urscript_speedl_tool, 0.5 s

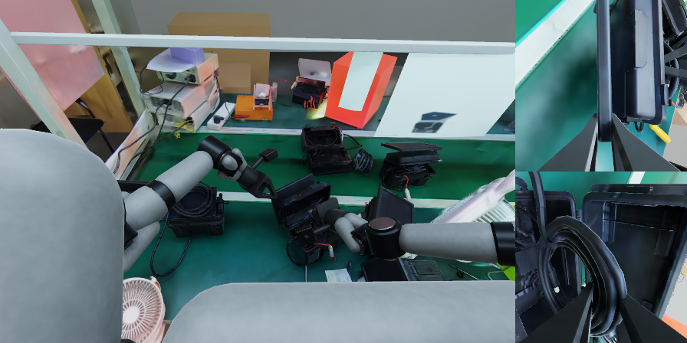R 168 574 380, -33 70 64, -36 -71 60, 17. L 51 554 436, 71 70 -5, 43 -49 -76, 11. Base. Camera 713, 1 72 70, 100 -1 0

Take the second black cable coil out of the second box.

speedl(in_tool([-0.003, 0.015, -0.139, 0.48, 0.01, -0.01]), a=5) # right
rq_move(255) # right
speedl(in_tool([-0.002, 0.001, 0.001, 0.00, 0.00, -0.01]), a=5) # left
rq_move(255) # left
set_base([0.000, 0.000, 0.000])
